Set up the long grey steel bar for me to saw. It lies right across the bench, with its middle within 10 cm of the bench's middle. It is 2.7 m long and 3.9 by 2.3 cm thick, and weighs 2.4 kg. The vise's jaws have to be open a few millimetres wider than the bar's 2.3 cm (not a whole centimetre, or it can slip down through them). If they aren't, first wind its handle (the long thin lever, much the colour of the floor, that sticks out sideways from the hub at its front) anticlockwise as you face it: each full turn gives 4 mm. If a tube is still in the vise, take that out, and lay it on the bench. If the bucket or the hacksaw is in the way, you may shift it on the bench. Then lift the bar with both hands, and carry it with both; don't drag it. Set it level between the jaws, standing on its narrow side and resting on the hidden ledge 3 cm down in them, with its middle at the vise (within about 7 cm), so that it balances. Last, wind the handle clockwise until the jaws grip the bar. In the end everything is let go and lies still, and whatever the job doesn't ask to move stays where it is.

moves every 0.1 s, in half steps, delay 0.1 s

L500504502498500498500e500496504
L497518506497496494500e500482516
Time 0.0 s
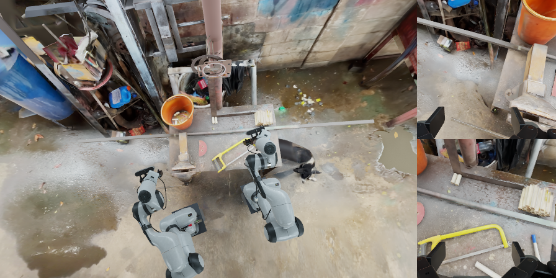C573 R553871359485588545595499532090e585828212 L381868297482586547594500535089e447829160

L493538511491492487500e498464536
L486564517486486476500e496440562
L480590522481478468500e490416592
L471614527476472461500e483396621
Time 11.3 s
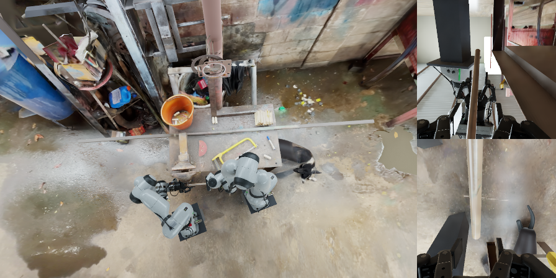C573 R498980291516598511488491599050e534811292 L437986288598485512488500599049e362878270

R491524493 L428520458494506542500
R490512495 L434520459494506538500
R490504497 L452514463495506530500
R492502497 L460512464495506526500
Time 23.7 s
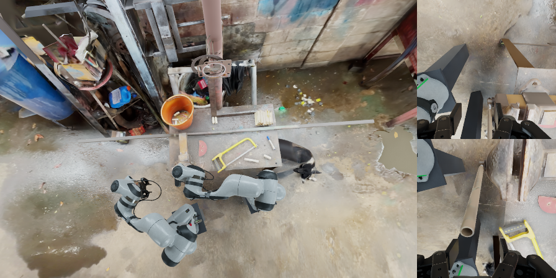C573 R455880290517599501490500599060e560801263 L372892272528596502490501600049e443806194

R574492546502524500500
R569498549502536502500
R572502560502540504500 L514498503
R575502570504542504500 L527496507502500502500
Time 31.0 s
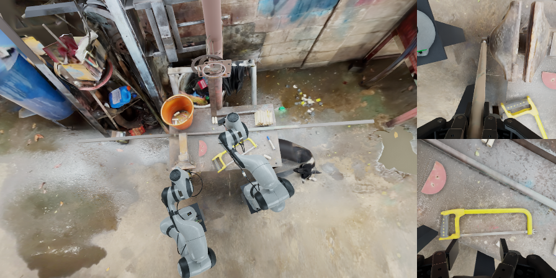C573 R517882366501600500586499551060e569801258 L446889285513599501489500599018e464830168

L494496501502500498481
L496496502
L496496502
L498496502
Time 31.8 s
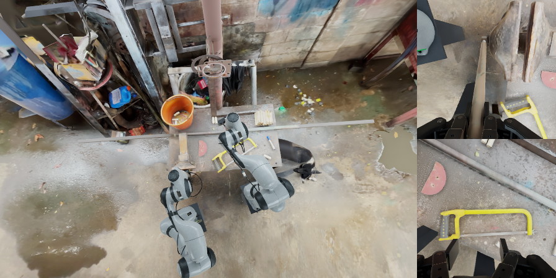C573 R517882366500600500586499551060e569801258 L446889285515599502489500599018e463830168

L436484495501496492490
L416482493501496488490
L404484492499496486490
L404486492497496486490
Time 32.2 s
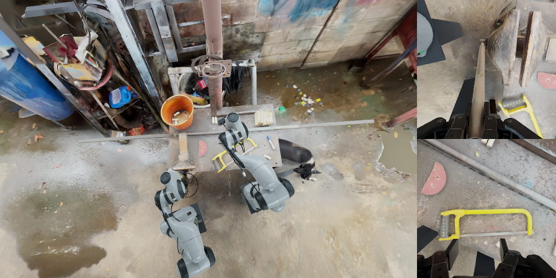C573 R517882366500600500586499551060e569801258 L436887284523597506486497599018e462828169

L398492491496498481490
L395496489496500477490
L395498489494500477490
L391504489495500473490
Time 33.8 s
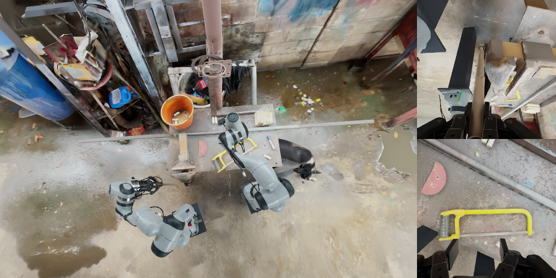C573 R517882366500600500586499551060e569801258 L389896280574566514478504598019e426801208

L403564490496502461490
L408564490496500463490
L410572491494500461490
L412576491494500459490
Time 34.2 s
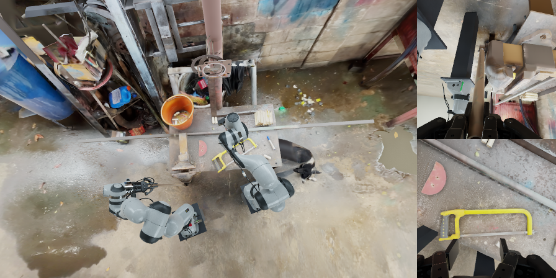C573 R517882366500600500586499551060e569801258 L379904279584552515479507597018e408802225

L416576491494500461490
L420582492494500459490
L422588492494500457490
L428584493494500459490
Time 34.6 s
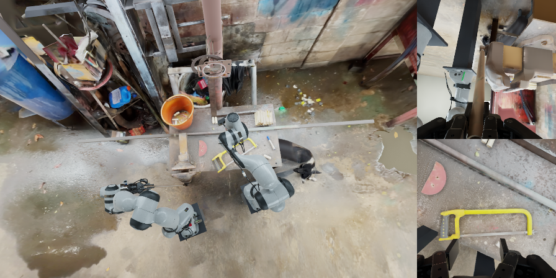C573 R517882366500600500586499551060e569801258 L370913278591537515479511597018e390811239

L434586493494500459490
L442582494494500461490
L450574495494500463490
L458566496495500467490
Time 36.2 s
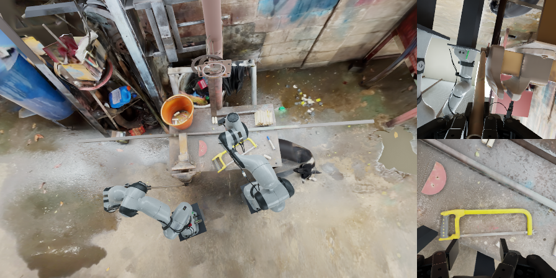C573 R517882366500600500586499551060e569801258 L357936276599505516484518597018e360845252

L486510499497500492490
L488510499497500492490
L488510499497500492490
L488510499497500492490
L488510499497500492490
L488510499497500492540
L488510499497500492540
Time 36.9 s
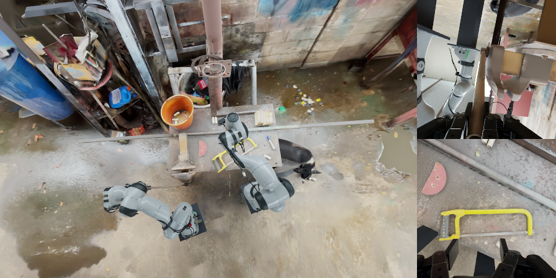C573 R517882366500600500586499551060e569801258 L357936276599505516484518597018e360845252

L488510499497500492540
L492510499497500492532
L506516503495502489518
L515518508497504490505
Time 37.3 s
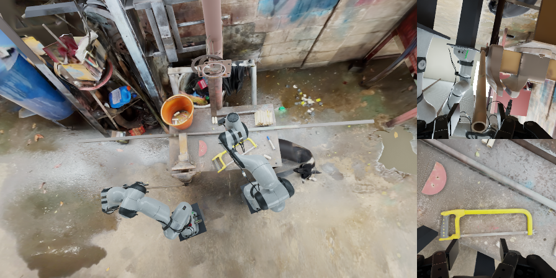C573 R517882366500600500586499551060e569801258 L353935275598505517482519597059e358847251

L517514510499504494500
L511506509
L504496504
L498490500
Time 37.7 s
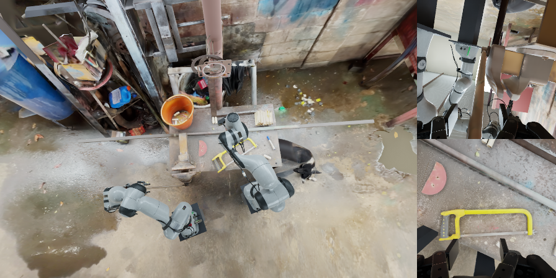C573 R517882366500600500586500551060e569801258 L356938276599501515485520597059e357850251

L498490500
L500492498
L502492498
L502492498508498515500
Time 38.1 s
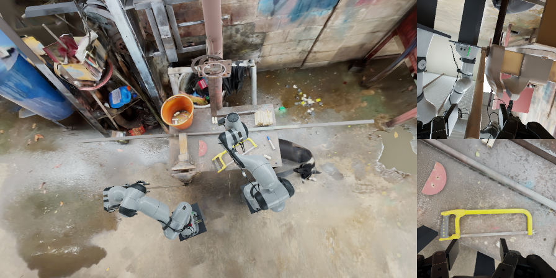C573 R517882366500600500586500551060e569801258 L355938276599501515485519597059e358849251

L504494498517498528500
L506496499526498541500
L512496497531498546500
L517494496533500550500
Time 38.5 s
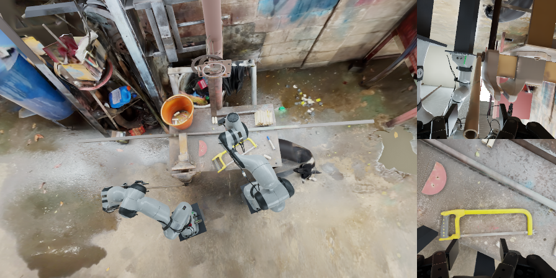C573 R517882366500600500586500551060e569801258 L353938277598512517482511598059e360844250

L521496492533502550500
L525500491533502550500
L527502489533504550500
L531506489531504549500
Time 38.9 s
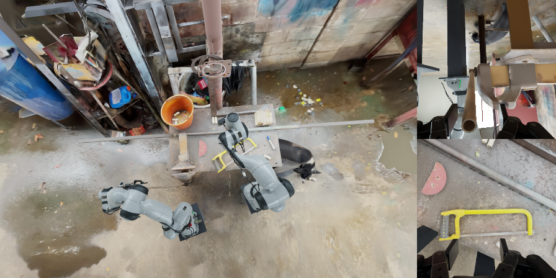C573 R517882366500600500586500551060e569801258 L353937278592532522480490597059e369830247

L533508489529504551500
L537510490523502553500
L541510490516500556500
L549510493514500558500
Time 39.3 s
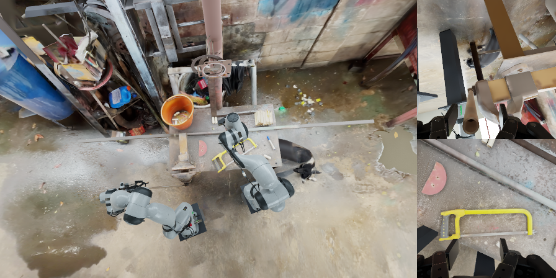C573 R517882366500600500586500551060e569801258 L355939278580553528485473595059e382817241

L557508494514500558500
L563510495514498558500
L567510495514498558500
L577514498497498548500
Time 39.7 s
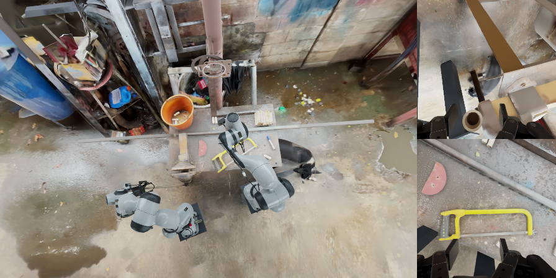C573 R517882366500600500586500551060e569801258 L360941278564570531491466594059e396807234

L586516503482496538500
L586518505473496529492
L574518504469498523492
L558516500474498517492
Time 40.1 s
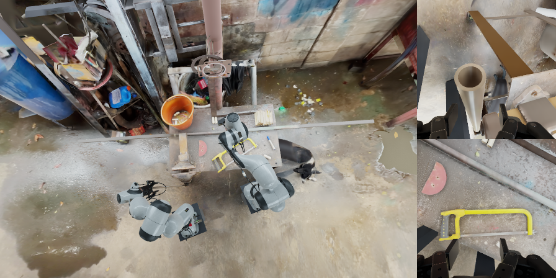C573 R517882366500600500586500551060e569801258 L372944279550582527494473596056e411801225

L543514496478498514500
L527510495485500510500
L521508494487500511500
L517504496489500511500
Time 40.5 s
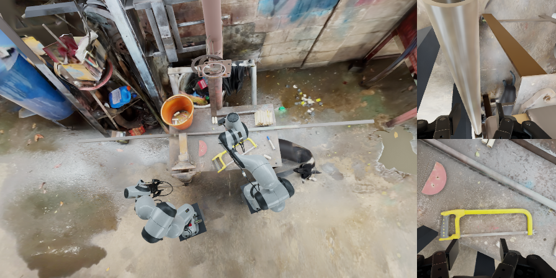C573 R517882366500600500586500551060e569801258 L379947279547587518493483598051e416800222

L517504496489500511500
L516502498489502509500
L516500498489502509500
L516502500491502509500
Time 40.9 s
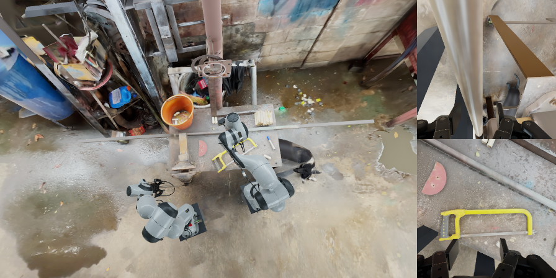C573 R517882366500600500586500551060e569801258 L382948279545588514492489599051e417800223

L512500499493502509500
L508498499495502510500
L502496496497504508500
L500496496499504508500
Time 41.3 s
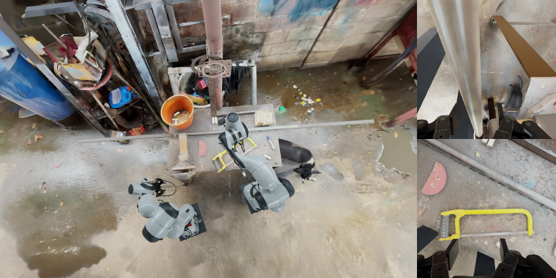C573 R517882366500600500586500551060e569801258 L384949279544589511491492599051e418800223

L498496498499504508500
L498496498499504508500
L500494498499502506500
L502494500
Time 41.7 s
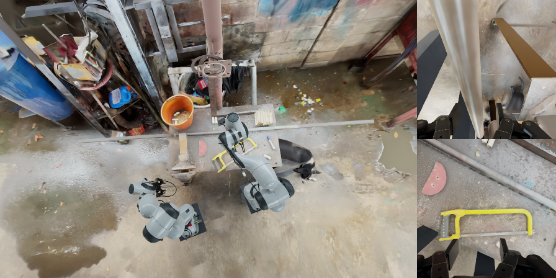C573 R517882366500600500586500551060e569801258 L384949279542590510493492599051e419800222

L500496498
L500500498
hold
hold
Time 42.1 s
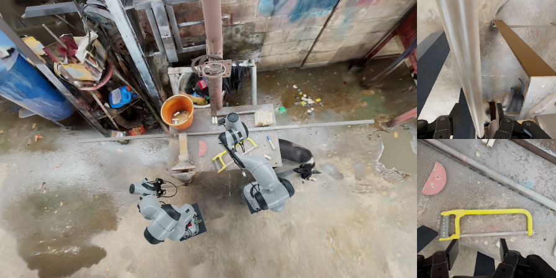C573 R517882366500600500586500551060e569801258 L384948279541591511493491599051e420800220

hold
hold
R521504508500508500500 L498502502500500500460
R545508517500516500500 L498502502500500500460
R570512525500526500500 L496510502500500496460
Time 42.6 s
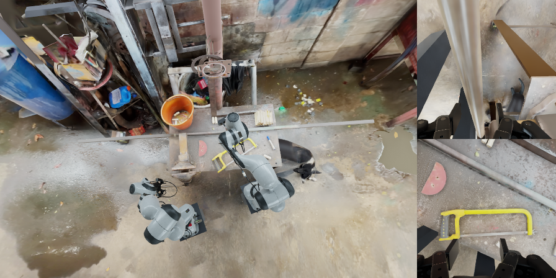C573 R518882367500600500586500550060e569801258 L384948279541591511493491599042e420800220

R587516531500534500500 L494520501501500494466
R583516529500534498500 L494522503501498492482
R585516529500536496500 L490538503501498490481
R587516529502538496500 L488552503501498486481
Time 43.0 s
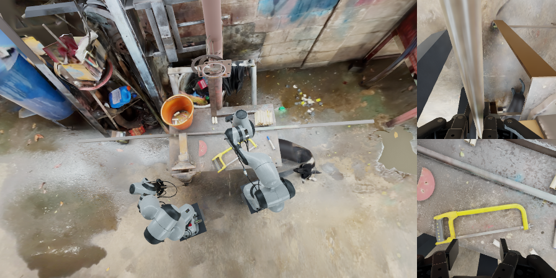C573 R529884371498600499592502538060e570801259 L384948279541591510493492599018e420800221

R593518532503540494500 L486564503502498482490
R599520534503540494500 L488584503502498478490
R603520535501540492500 L490598503502498476490
R603520537501540492500 L492610503501498474490
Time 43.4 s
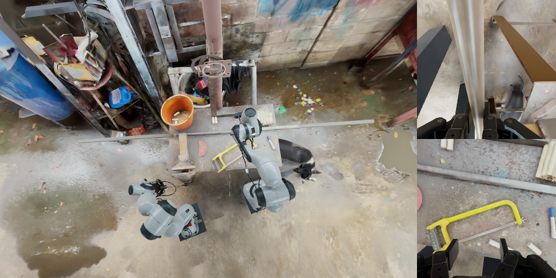C573 R543886375496600499598504519060e570801259 L383955278547588512491491599018e411802229

R603522539501540490500 L500614504501498474490
R602522541501540490500 L508616505501498472490
R602524541499540492500 L514614505501498472490
R602522541499538492500 L521610506499500472490
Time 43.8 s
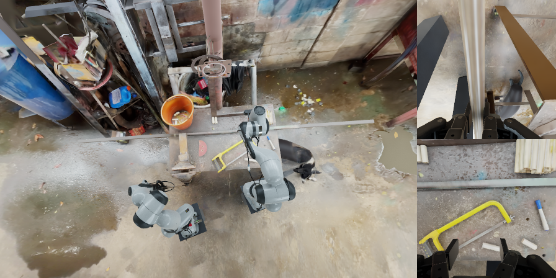C573 R557889380496600500600504500060e570800261 L383967278555582513489492599018e398809242

R604520541499538492500 L529606507499500472490
R604518543499540490500 L533604508501500472490
R604514545497540490500 L543602509501500472490
R604514547497540492500 L549600509501500472490
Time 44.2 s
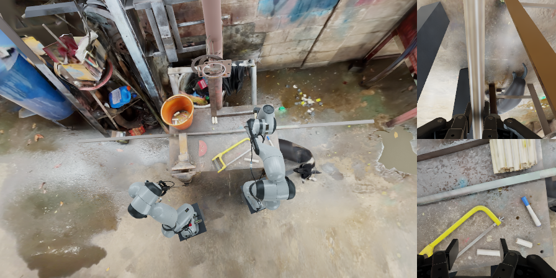C573 R569892383496600501599504484060e570800265 L386978279563577511488495599018e388817252

R602514547497538492500 L553596510501500472490
R604516547497540492500 L563592511503500470490
R606518545497542492500 L571590511503500470490
R596516542497538492500 L569582511503498472490
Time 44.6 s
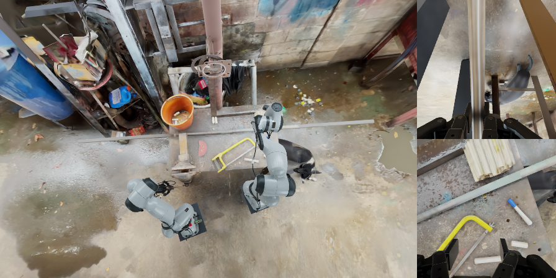C573 R584895389496600501593504463060e571800271 L393990279572569509489499599018e378830260

R598516540497540492500 L577578510503500472490
R599518538497540492500 L585574511505500470490
R593518534497538492500 L581566511505498472490
R597520532495538491500 L589560511505498468490
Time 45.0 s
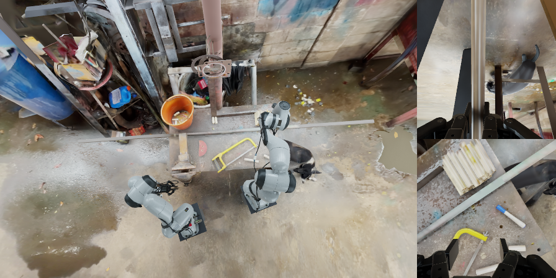C573 R595897392496600502585504448060e572800277 L401998280578562507491501600018e373839265

R599522530497540494500 L595554512506498464490
R593522530497538494500 L593548512506498464490
R596526528500532498500 L595540512508496465490
R596528528506528503500 L597534512508496465490
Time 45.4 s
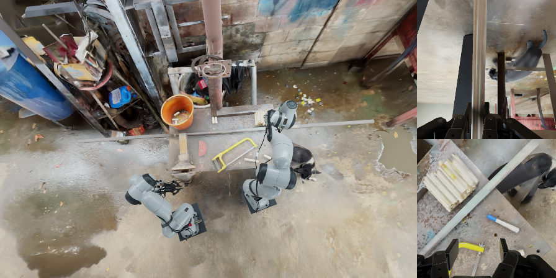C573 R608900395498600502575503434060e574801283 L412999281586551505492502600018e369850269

R598530528509526509500 L597530512508494465490
R576522522507520509500 L581524511507494471490
R576524520509518509500 L583518511507494469490
R578528522511518509500 L585512511507494469490
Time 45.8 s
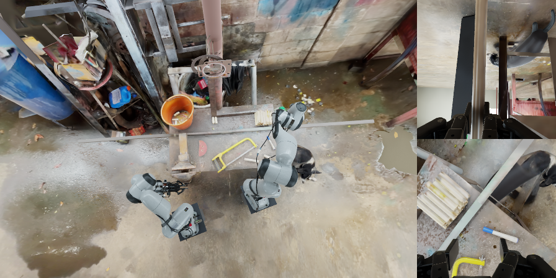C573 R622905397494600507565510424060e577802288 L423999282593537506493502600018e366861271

R586532521513518511500 L593510512508494467490
R575528518509514509500 L581508513507494471490
R579532514509514509500 L585502513507494471490
R581534516509516511500 L589496511507492469490
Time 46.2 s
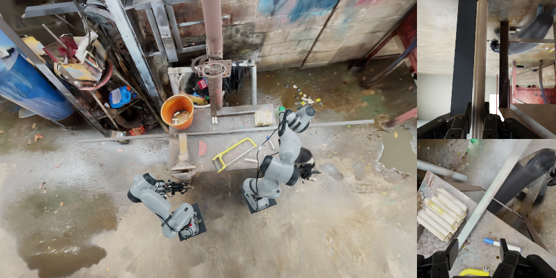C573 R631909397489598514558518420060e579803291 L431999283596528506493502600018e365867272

R587538517511518511500 L595492512506492466490
R575532514509514509500 L583492513505492470490
R579536512509514509500 L585486513505492468490
R579538512511516511500 L585480511505492468490
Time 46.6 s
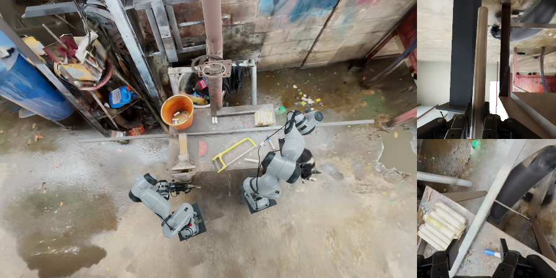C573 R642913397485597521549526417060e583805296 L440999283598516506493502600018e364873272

R587542511513518511500 L591474512506492466490
R575536510509516509500 L581478513505492470490
R577540510511516509500 L581470513505492468490
R579540512513518511500 L583462513506492466490
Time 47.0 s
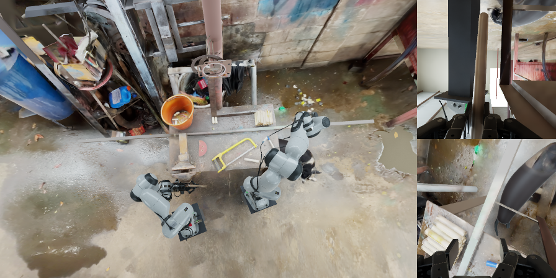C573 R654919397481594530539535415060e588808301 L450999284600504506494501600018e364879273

R587544513515520514500 L589456511506492464490
R573536510511516511500 L575462512505492468490
R575540510511516513500 L575454512505492468490
R575542514514518516500 L577446512506492466490
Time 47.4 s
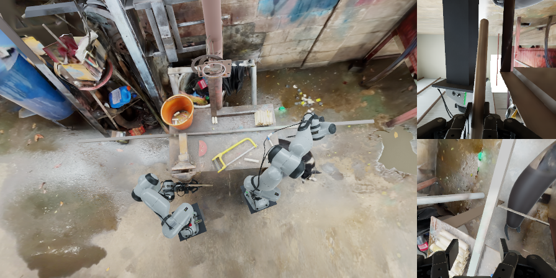C573 R663924397480590538529542414060e593811305 L457995285600493506494501600018e364882273

R573544514516520518500 L579440510506492464490
R579552510518522520495 L577436510506492462490
R581556511518524522495 L569436509504492464490
R569550513516520520495 L559446510503492470490
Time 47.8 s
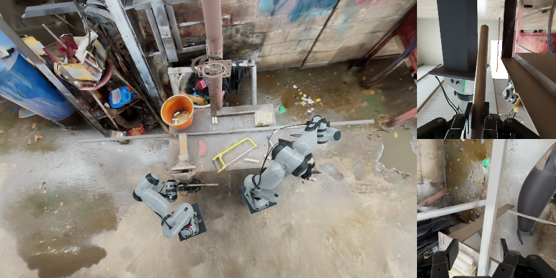C573 R676931396479584549512552416056e600817309 L465987286598479506494501600018e365886273

R569552517526512517500 L547462509502492478531
R570554521537504512500 L537474508504492482531
R554542520531500507500 L533482508503492486531
R557548516536498506500 L506494503501492488522
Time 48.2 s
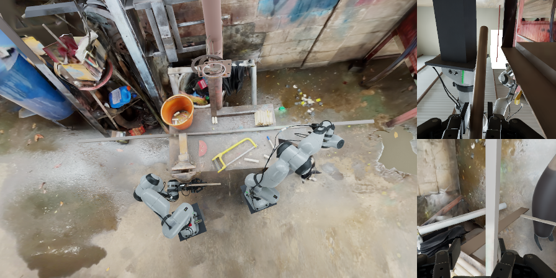C573 R685938396478575562505564424055e609824311 L468983287596473506494500600041e365888273

R558550522544498507500 L474510497501492492509
R554550526548496507500 L440520494501492494500e488524483
R554556522548496507500 L417526489501492494500
R546550519540496506500 L419524487501494494500
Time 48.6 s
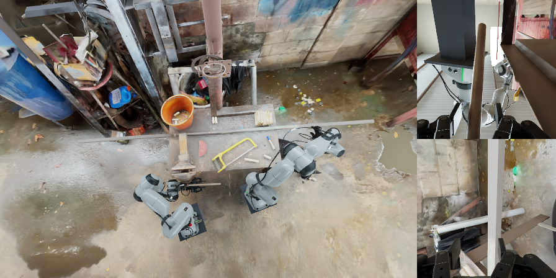C573 R692944397477563574504577436055e618831311 L464984287596472507493500600050e364888272

R542548522542498504500 L417522487499494508500
R539546528546498505500 L419520487498496520500
R529532527538498504500 L437510487498496520500
R528532523536498506500 L431504487497498526500
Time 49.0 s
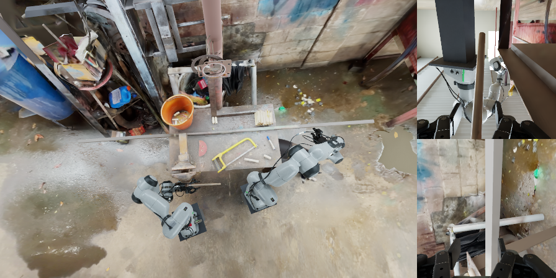C573 R697952398476547585503588453055e628842310 L451988286597477509491500600050e362887270

R528528521536498504500 L425500484497498530500
R528526521540498504500 L418500479497500532500
R524520519532498503500 L438496477497500526500
R526522517532498505500 L436498477497498526500
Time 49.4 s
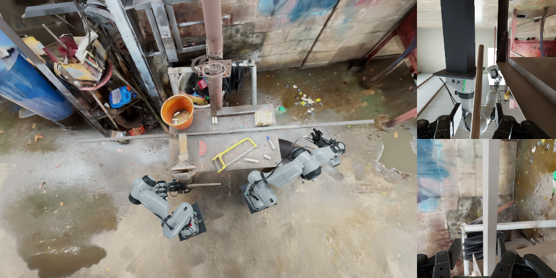C573 R700958399475531592503595468055e635853308 L437990285599493509491500600050e361877268

R528522517534498506500 L436502475497498526500
R528520517536498504500 L434504475495498526500
R527520515532500503500 L440502476496498524500
R525520513530500503495 L448500478498498520500
